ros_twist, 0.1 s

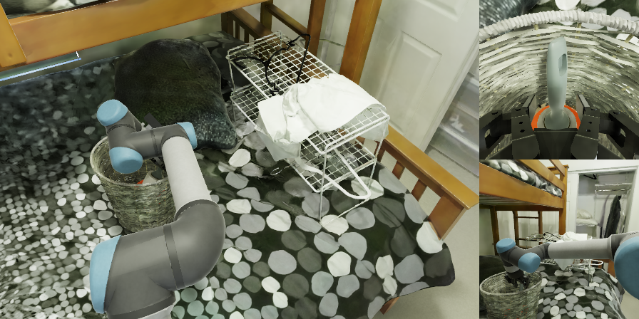R 654 566 188, 31 -19 -93, -53 -85 0, 50. Camera -29 44 1106, 63 23 -74, 34 -94 0

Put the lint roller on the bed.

twist: {linear: {x: -0.001, y: -0.004, z: -0.005}, angular: {x: 0.00, y: 0.00, z: 0.00}}
gripper: {position: 0.010}
